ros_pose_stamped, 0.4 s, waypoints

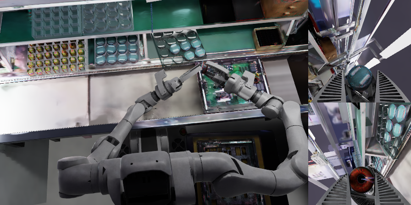R 459 -316 240, 69 72 -12, -21 4 -98, 57. L 469 -274 237, 31 -84 44, -55 22 80, 75. Camera -28 -30 1252, 32 -2 -95, -10 -100 -2
right_pose: {position: {x: 0.4593, y: -0.3158, z: 0.2399}, orientation: {x: -0.665, y: 0.340, z: -0.191, w: 0.637}}
right_gripper: {position: 0.0574}
left_pose: {position: {x: 0.4687, y: -0.2744, z: 0.2366}, orientation: {x: 0.527, y: -0.026, z: 0.335, w: 0.781}}
left_gripper: {position: 0.0755}

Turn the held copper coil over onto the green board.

right_pose: {position: {x: 0.4509, y: -0.3442, z: 0.2415}, orientation: {x: -0.713, y: 0.312, z: -0.202, w: 0.594}}
right_gripper: {position: 0.0509}
left_pose: {position: {x: 0.4761, y: -0.2620, z: 0.2351}, orientation: {x: 0.575, y: -0.050, z: 0.348, w: 0.739}}
left_gripper: {position: 0.0769}
